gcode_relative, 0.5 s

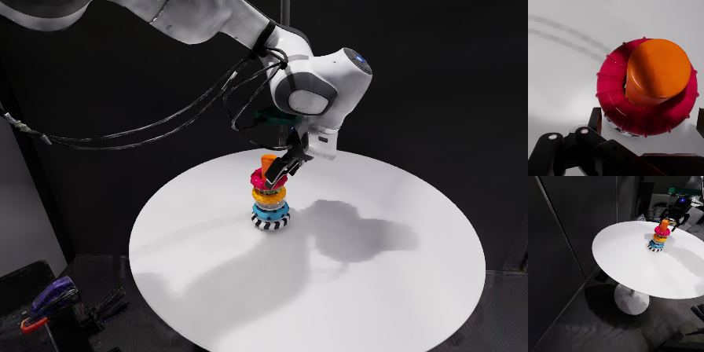R 684 -8 136, -8 49 -87, 99 12 -3, 88. Camera 175 -494 537, 60 64 -48, 72 -69 -2

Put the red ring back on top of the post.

G91 G1 X7.6 Y-62.7 Z46.4
